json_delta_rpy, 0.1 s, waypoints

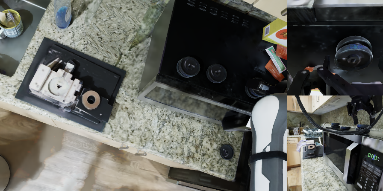R 629 -341 330, 39 -13 -91, 30 95 0, 82. Camera 452 208 1006, 21 -25 -95, -5 -97 24

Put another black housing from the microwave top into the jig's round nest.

{"arm": {"position": {"x": 3.9, "y": -2.0, "z": -1.0}, "rotation": {"roll": -0.2, "pitch": -0.1, "yaw": 0.1}, "grip": 0.93}}
